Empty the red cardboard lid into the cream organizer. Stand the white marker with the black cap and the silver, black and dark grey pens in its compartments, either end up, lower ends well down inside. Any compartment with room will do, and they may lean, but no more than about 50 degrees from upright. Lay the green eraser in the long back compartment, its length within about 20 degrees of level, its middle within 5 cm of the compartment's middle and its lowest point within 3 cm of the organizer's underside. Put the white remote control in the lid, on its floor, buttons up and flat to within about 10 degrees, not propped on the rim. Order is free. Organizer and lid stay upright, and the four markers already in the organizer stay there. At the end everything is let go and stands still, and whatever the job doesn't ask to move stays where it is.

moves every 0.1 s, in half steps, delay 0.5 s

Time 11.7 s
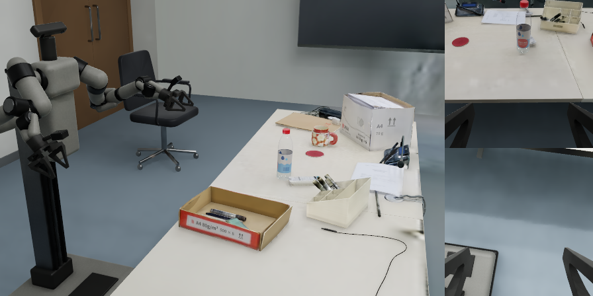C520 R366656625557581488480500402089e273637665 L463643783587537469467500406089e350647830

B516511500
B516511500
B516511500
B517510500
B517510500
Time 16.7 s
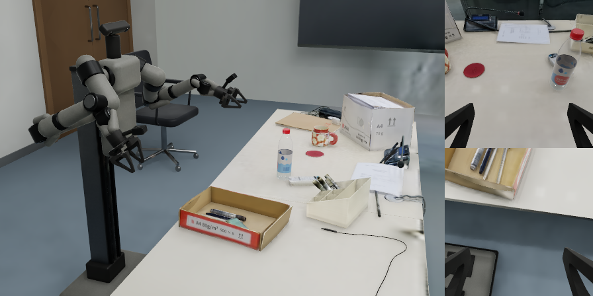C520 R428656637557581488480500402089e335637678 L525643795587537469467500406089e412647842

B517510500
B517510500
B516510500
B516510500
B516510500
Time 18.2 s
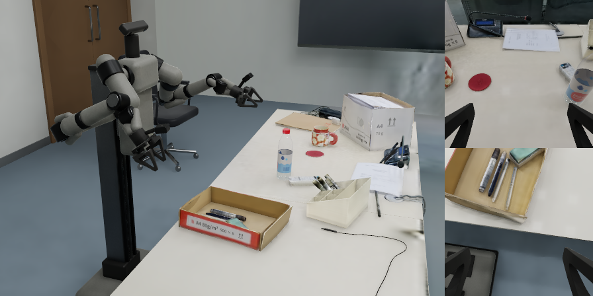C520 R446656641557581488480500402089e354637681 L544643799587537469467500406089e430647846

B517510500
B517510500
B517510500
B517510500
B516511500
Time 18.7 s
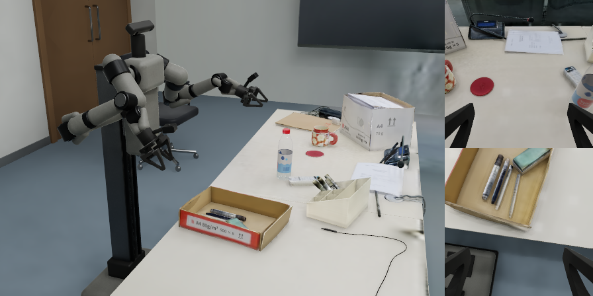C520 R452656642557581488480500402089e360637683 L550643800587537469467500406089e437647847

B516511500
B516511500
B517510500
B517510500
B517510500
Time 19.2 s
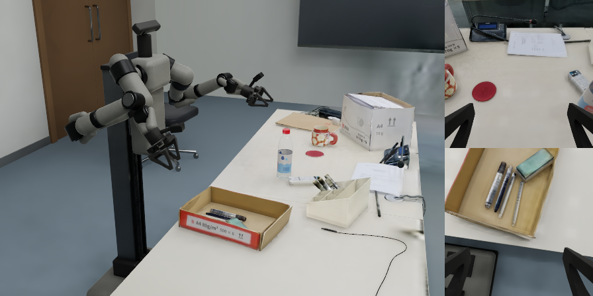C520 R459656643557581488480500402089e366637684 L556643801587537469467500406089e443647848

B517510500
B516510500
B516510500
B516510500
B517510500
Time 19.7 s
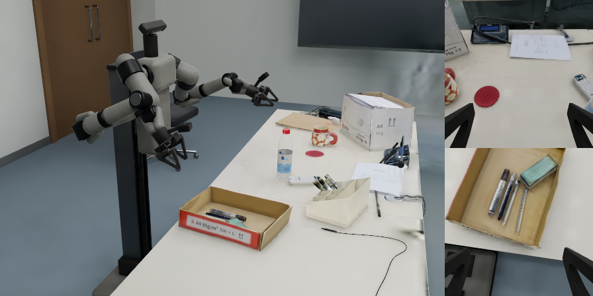C520 R465656645557581488480500402089e372637685 L562643803587537469467500406089e449647850

B517510500
B517511500
B517511500
B517511500
B517510500
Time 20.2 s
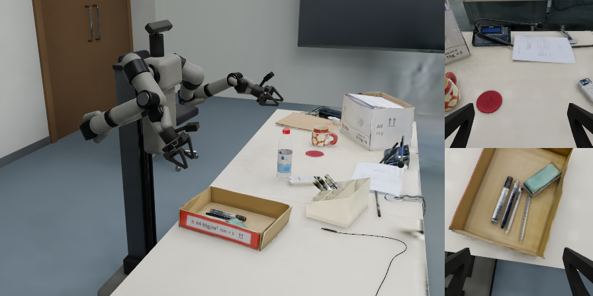C520 R471656646557581488480500402089e378637686 L568643804587537469467500406089e455647851

B517510500
B516510500
B516510500
B516510500
B517510500
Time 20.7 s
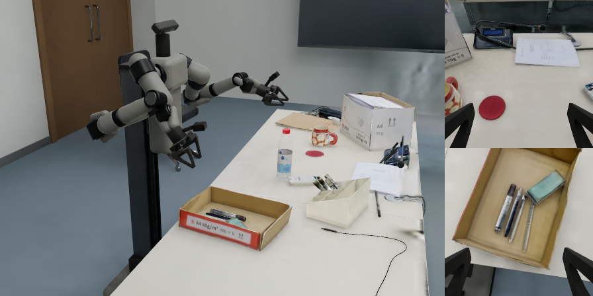C520 R478656647557581488480500402089e385637688 L575643805587537469467500406089e462647852

B517510500
B517510500
B517511500
B516511500
B516511500
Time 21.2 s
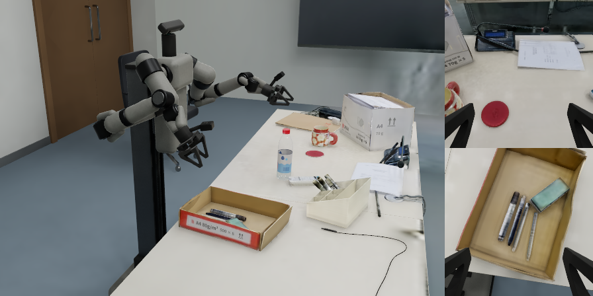C520 R484656648557581488480500402089e391637689 L582643806587537469467500406089e468647853

B516510500
B517510500
B517510500
B517510500
B517510500
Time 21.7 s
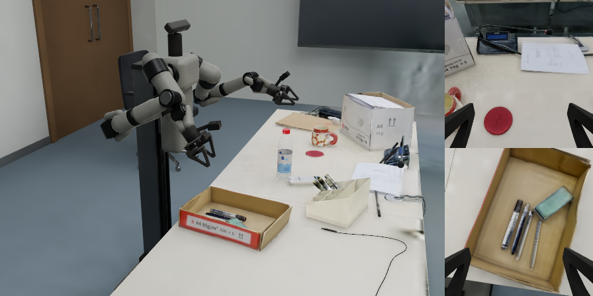C520 R490656650557581488480500402089e397637690 L587643808587537469467500406089e474647854

B517510500
B516510500
B516510500
B516511500
B517511500
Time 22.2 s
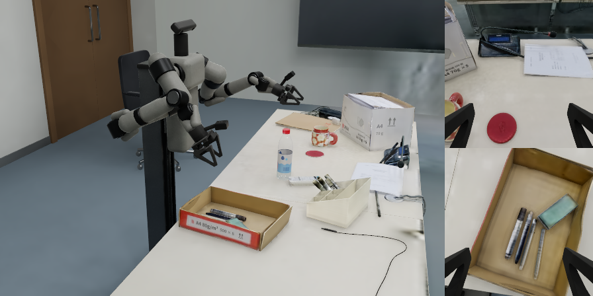C520 R496656651557581488480500402089e403637691 L593643809587537469467500406089e480647856

B517511500
B517510500
B517510500
B517510500
B516510500
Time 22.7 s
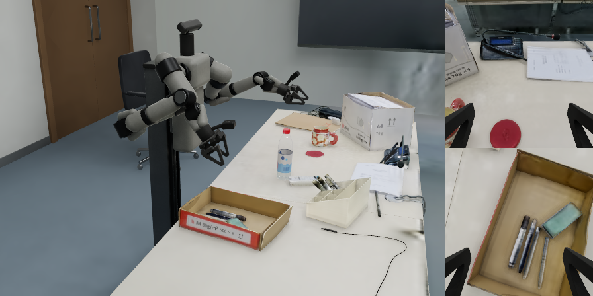C520 R503656652557581488480500402089e410637693 L600643810587537469467500406089e487647857

B516510500
B516510500
B517510500
B517510500
B517511500
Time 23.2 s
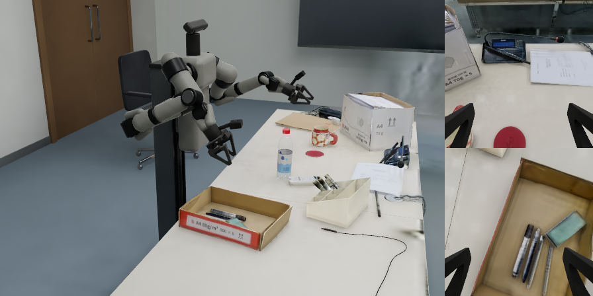C520 R508656653557581488480500402089e416637694 L606643811587537469467500406089e493647858

B517511500
B517511500
B517510500
B512507500
B508505500
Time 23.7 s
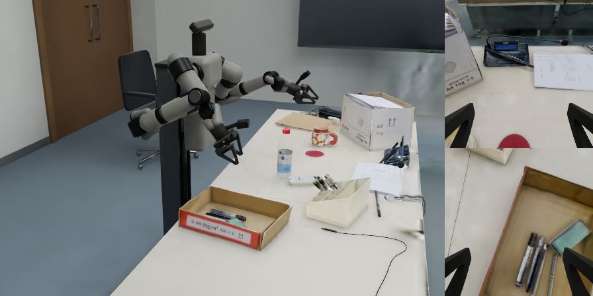C520 R515656655557581488480500402089e422637695 L612643812587537469467500406089e499647859

hold
hold
hold
hold
R499504496494490506500
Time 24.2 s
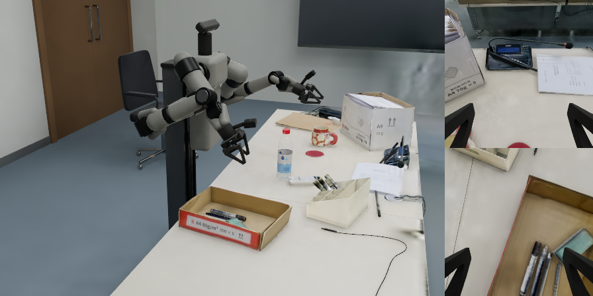C520 R520656656557581488480500402089e427637696 L618643814587537469467500406089e504647861

R497508491489480510500
R489520483481468519500
R484532478478458527500
R482536481477452530500
R487532481475452526500
R486530479477454523500
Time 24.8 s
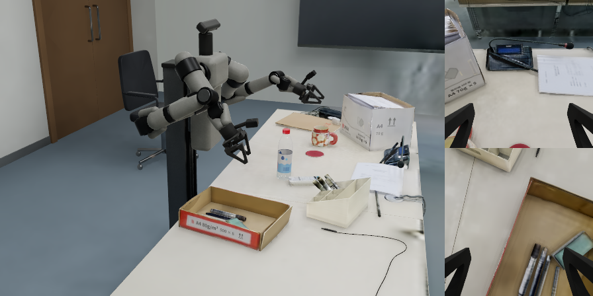C520 R522656656557581489485497401089e427636696 L618643814587537469467500406089e505647861

R485530476477452523500
R482534474480452522500
R481532471478452523500
R482536473480452522500
R483534472482450521500
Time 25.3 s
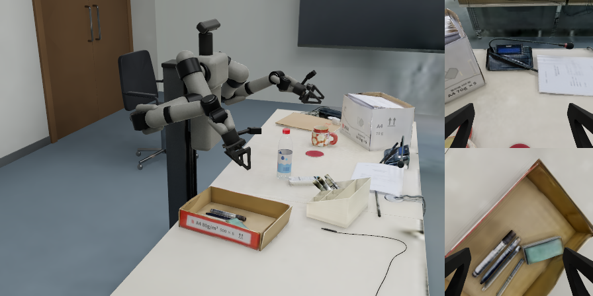C520 R519663649541591488532474409089e424632696 L618643814587537469467500406089e505647861

R482538473485450523500
R483538472482450521500
R487540475484448521500e514504486
R485538471484448521500e519504482
R488534468485448518494
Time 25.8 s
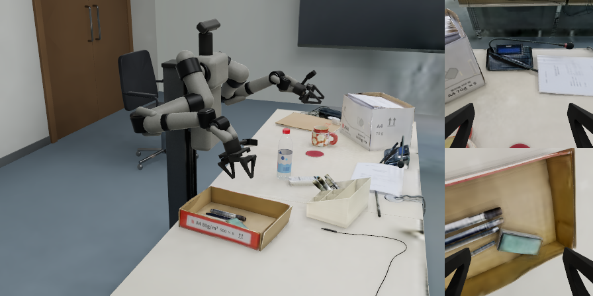C520 R516670643529595486571469436089e424634697 L618643814587537469467500406089e505647861

R490532465485448516494
R494536470485444516487
R490542474485444518491e531498474
R489540474486448516487e532506478
R497530474489454510492
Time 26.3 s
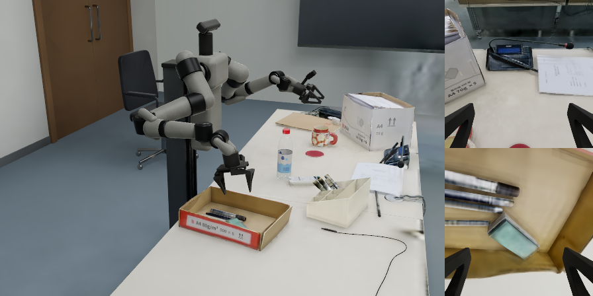C520 R511682637517597484596480481088e427634694 L618643814587537469467500406089e505647861

R499514473490468508492
R501510485494476506500
R500506494497488503500e513514500
R499502496e508518505
R503496497
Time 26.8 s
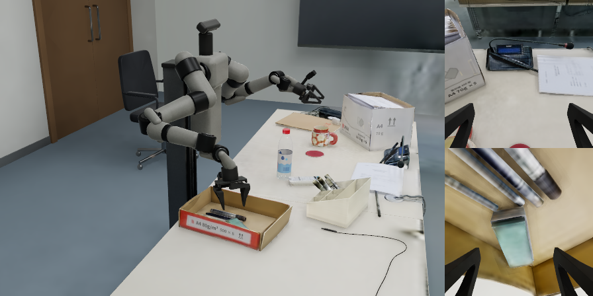C520 R508693629512597478594496535066e433632686 L618643814587537469467500406089e505647861

R501494497
R499496498
hold
hold
hold
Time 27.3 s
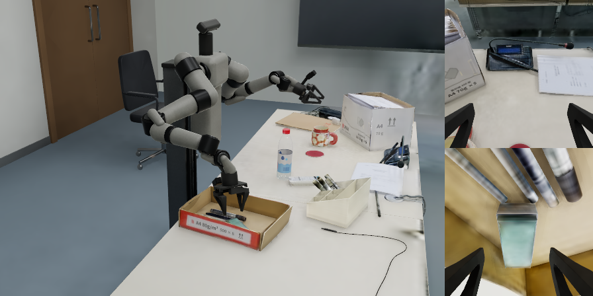C520 R508695628511597477590500544063e436632684 L619643814587537469467500406089e505647861

hold
R500518500500500500494
R500538500500498500494
R502554506
R498556501e511520507
R503540497e513522506
R508528499502504495500
R504516501
R503506497
R501500497499500498492
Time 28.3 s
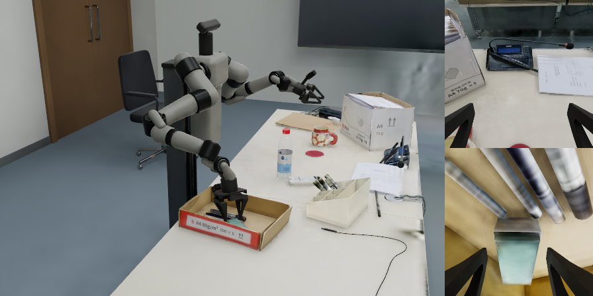C520 R508703628510597476589502546057e437632684 L619643814587537469467500406089e505647861

R502502499499500498492
R501502502502502499485
R501500502502502499485
R499502504502500499485
R499502503500500500492
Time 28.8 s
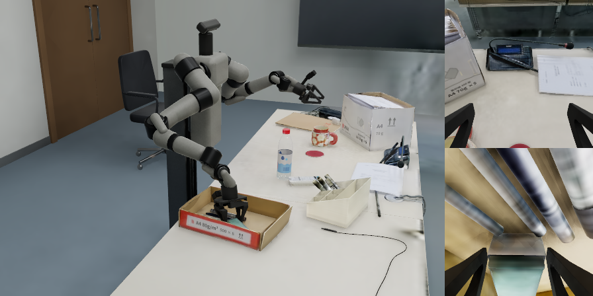C520 R508708628511597476589501546054e438635685 L619643814587537469467500406089e505647861

R500500500500500500492
R500500500500500500492
hold
hold
hold
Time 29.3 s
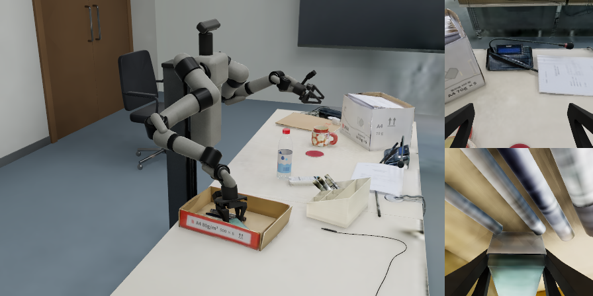C520 R508708627511597476589501545046e438635685 L619643814587537469467500406089e505647861

R511474507
R521448512
R522400507
R513370500499502496490
R529386509502520482490
R542422523507536472490
R545458535513544466490e493556551
R546462528512548462490e498564560
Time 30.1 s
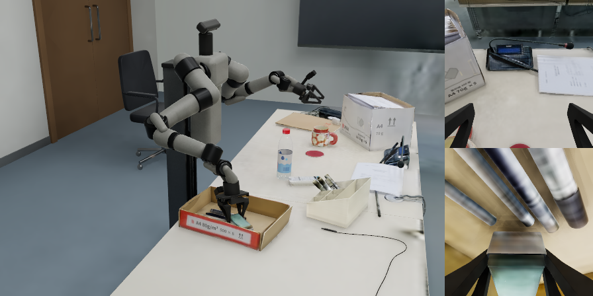C520 R510702629511597478589500545046e438635685 L619643814587537469467500406089e505647861

R554460525513550459490
R557460528513546459490
R557460528516546462490
R557464528521546463490
R556462526523544464490
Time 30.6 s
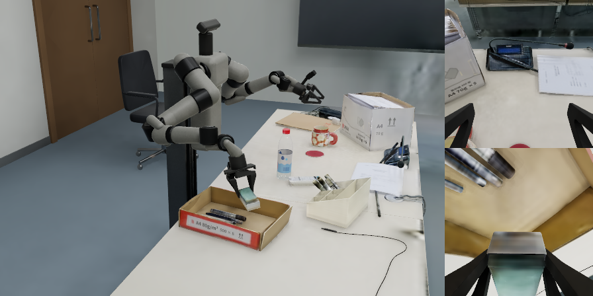C520 R520681634525594477596479520046e436640691 L619643814587537469467500406089e505647861

R556460525523544464490
R556462526526544465490
R559462528528544465490e542530529
R558462526530542466490e548524521
R558460526533540467490
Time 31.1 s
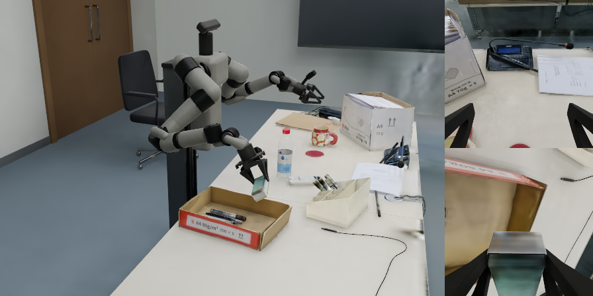C520 R535673641546585476582448475046e440654704 L618643814587537469467500406089e505647861

R560460525535540466490
R561462527537540467490e644520612
R558460526538540469490
R566458529545542467490e629498575
R565466534547538470490
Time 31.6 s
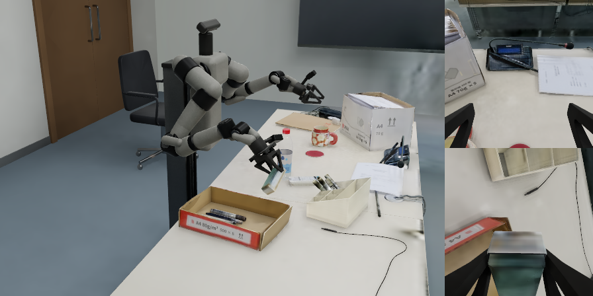C520 R550667649561576476547442433046e453662714 L618643814587537469467500406089e505647861

R558472526544536476490
R556478525543534478490
R556476526541530477490
R540480515528524484490
R527486509519516489490
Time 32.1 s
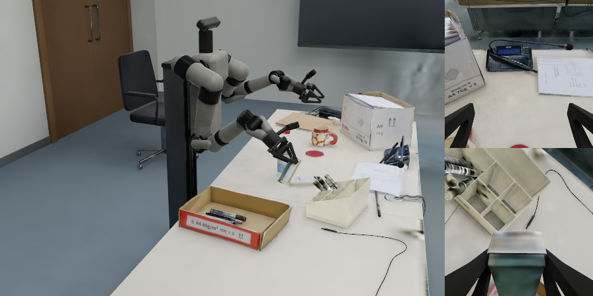C520 R566660657571566477504463407046e480665732 L618642814588537469467500406089e504645861

R511492502511508494490
R504496499
hold
hold
hold
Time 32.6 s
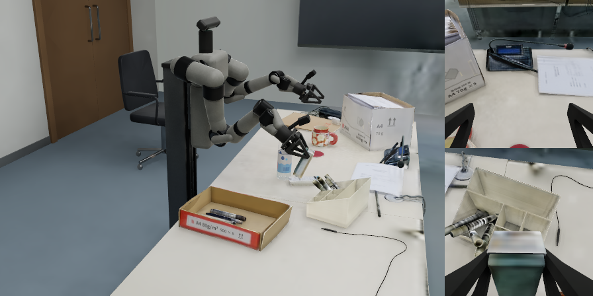C520 R578656663576561479476497403046e498660738 L618643814587537469467500406089e504645861

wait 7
R524498485496506495490
R549500470493514488490
R587500454491522476490
R608500440488528468490
R618500438488530466490e561452493
R621494439485530465490e550458461
R581520454487520477490
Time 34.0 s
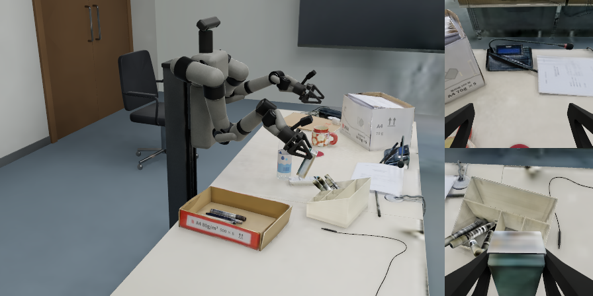C520 R583656660578557473469499405046e504657740 L618643814587537469467500406089e504645861

R544548474493510488490
R514570486497504497490e483512466
R500584494e474520465
R494576494
R495574498
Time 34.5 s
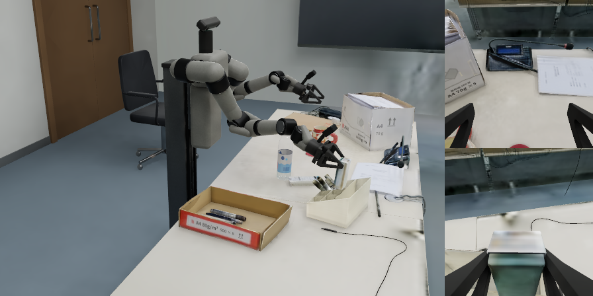C520 R608659646580534451448500415046e517648741 L618643814587537469467500406089e504645861

R497558497
R496536495
R502504493
R502492495
R500492494
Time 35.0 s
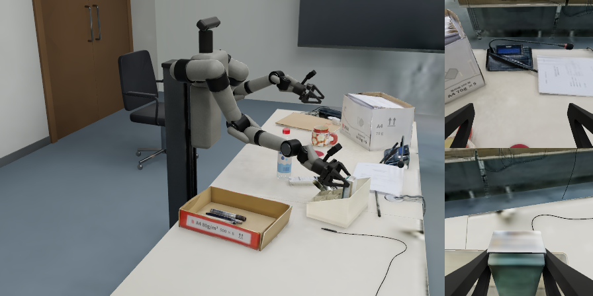C520 R613677644580530448445501416046e516649734 L618643814587537469467500406089e504645861

R499494496
R497494497
R497494497
R497498497
hold
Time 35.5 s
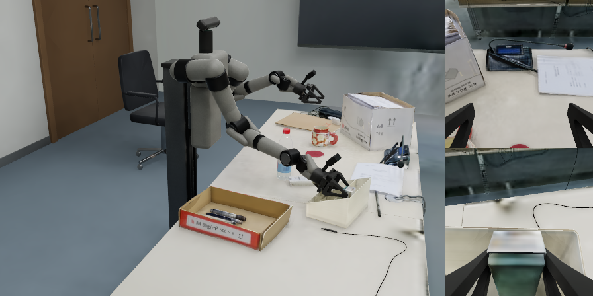C520 R612685645580531448445500416046e515649732 L618643814587537469467500406089e504645861

hold
hold
hold
R500498500500500500514
R500498500500500500511
R500498500500500500508
